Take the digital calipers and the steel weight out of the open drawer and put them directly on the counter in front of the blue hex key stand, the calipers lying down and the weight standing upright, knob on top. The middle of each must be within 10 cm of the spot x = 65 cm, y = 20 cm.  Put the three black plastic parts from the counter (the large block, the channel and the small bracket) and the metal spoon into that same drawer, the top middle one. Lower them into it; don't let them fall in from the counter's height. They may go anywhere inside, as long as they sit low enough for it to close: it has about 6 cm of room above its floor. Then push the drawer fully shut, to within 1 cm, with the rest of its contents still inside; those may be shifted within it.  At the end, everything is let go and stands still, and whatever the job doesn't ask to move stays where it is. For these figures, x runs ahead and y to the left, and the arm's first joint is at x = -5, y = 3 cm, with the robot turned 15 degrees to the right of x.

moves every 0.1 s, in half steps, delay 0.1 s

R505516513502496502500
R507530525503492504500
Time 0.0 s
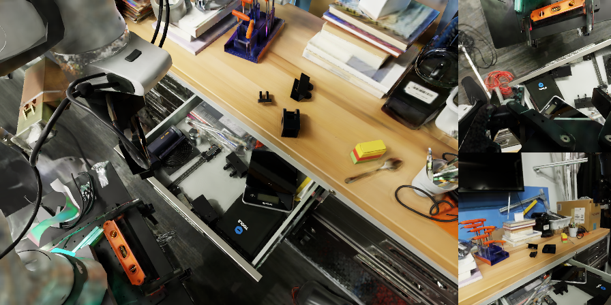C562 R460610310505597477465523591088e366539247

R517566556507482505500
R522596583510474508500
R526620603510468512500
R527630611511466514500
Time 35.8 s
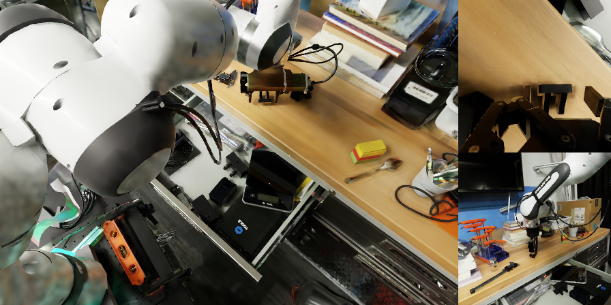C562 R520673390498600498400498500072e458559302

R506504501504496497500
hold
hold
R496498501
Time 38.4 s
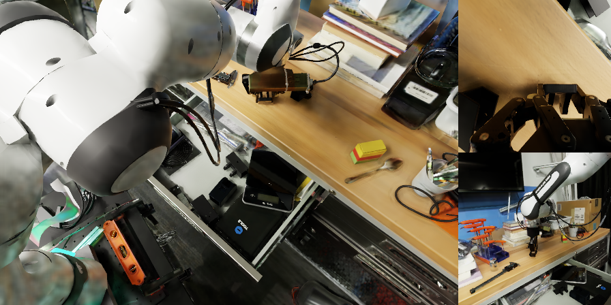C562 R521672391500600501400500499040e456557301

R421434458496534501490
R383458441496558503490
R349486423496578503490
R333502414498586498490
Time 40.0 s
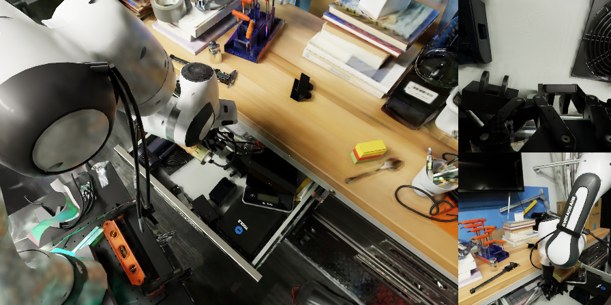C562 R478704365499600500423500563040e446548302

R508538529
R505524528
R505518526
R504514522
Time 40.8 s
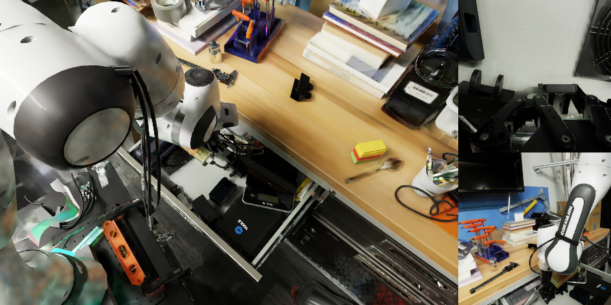C562 R479709367500600500423500563040e448553306

R501508508
R503502504
hold
R500496498
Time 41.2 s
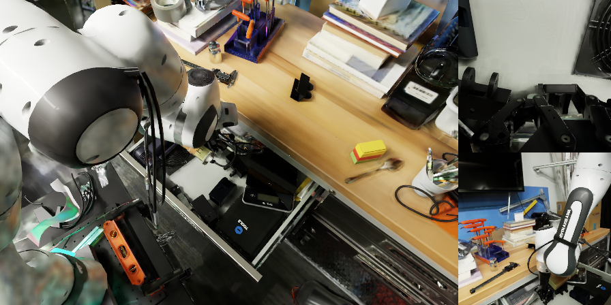C562 R479711369500600500423500564040e449554307

R499496496
R499496496
R499496496
R499496496
R499496496
R499496496
R499496496
R499496496500500500518
R499496496500500500518
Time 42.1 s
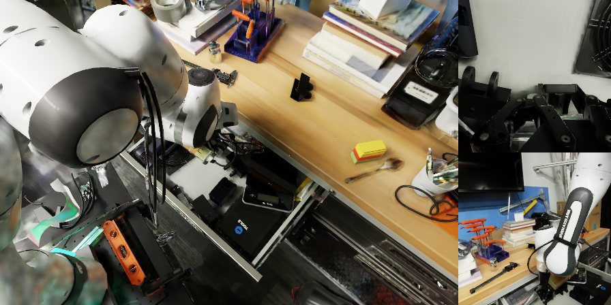C562 R479710369500600500423500564040e449554307

R497496496500500500518
R497498496500500500512
R497474496
R497450496
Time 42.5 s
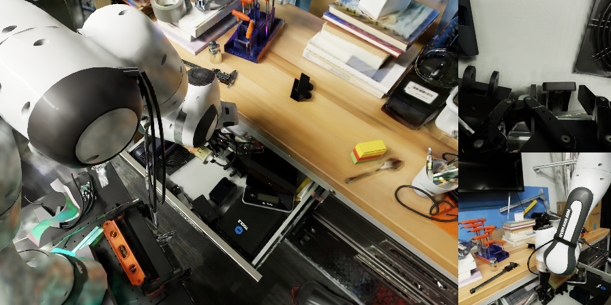C562 R479710369500600500423500564058e449554306

R497398496
R495354495
R503322493497494505500
R513306491497484505500
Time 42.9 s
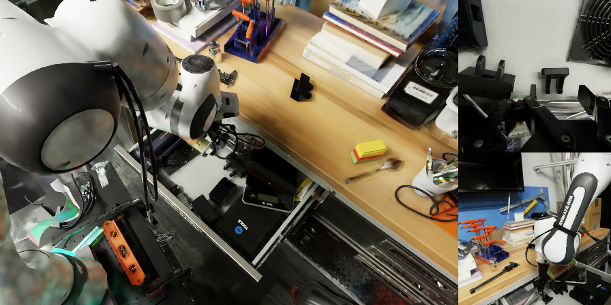C562 R481697370502600501424501565058e444547301

R529308494497476505500
R541318500499472504500
R574350523501470504500
R600378546503470506500
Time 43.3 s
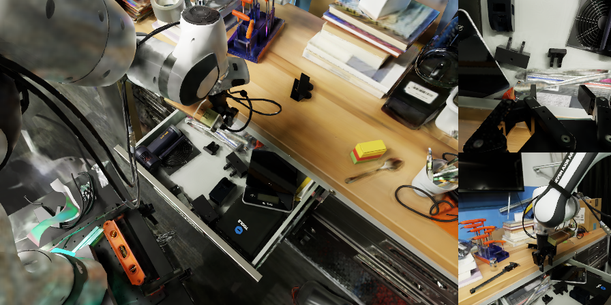C562 R488669370503600500418503557058e433536290

R627422569503472506500
R645458586506476509500
R659484598506478509500
R672502602506478509500
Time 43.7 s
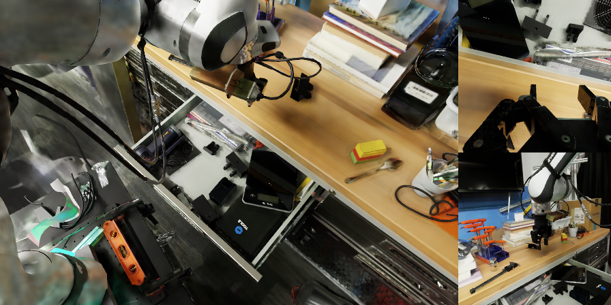C562 R505652376506600503412504548058e435537290

R678508602505478507500
R681506604505478507500
R670506600505480505500
R659504598505480505500
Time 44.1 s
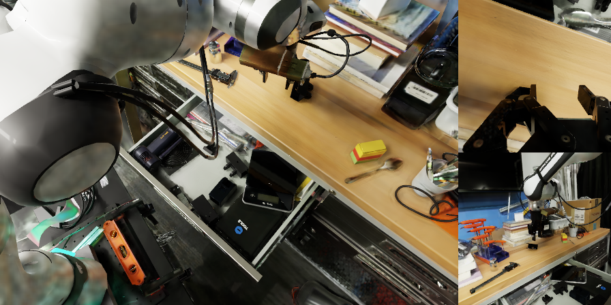C562 R530650387506600506409504541058e450549297

R624508582503484506500
R593512570503486506500
R559514552503490504500
R534514538501492504500
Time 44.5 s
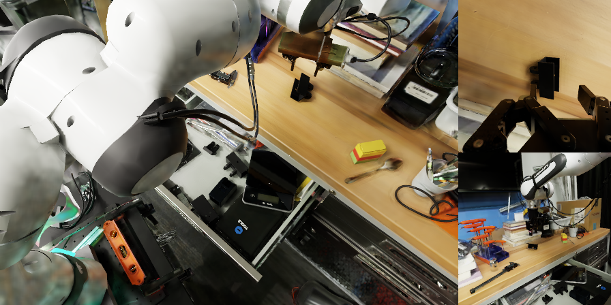C562 R547649396506600508407503536058e461564304

R517514525501492504500
R510510519501492504500
R507510513499494504500
R504510511499494504500
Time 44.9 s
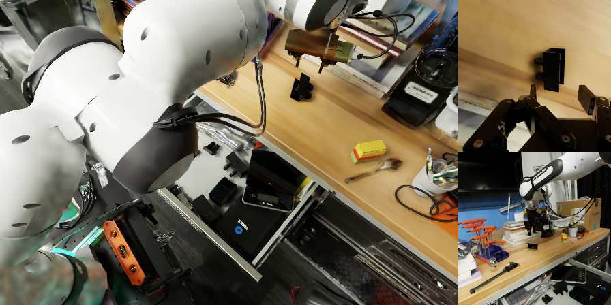C562 R550649399505600508406502535058e463570307

R507508513
R509500513
R510490508
R507486503
